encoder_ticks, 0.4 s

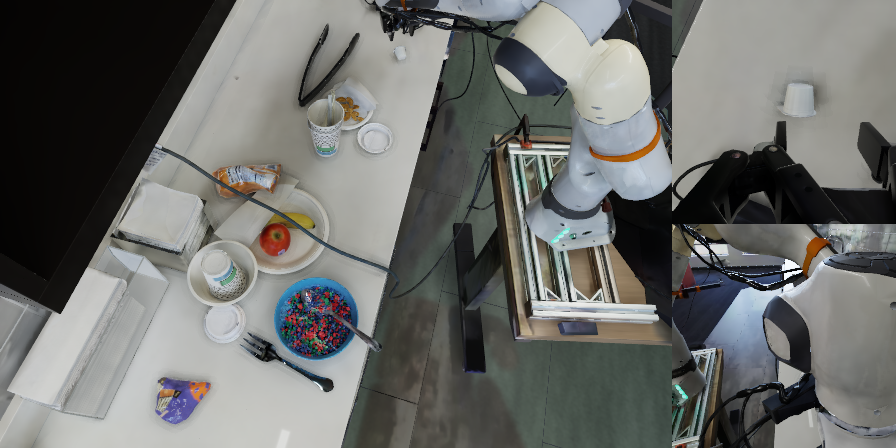R joints 16 33 -70 -117 38 133 -3, 399 -469 98, 4 -15 -99, 94 33 -2, 56. Camera 530 584 1027, 3 -44 -90, -100 -4 -1
2233,2424,1254,716,2478,3561,2017,56

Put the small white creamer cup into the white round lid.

2257,2413,1239,674,2492,3596,2042,56
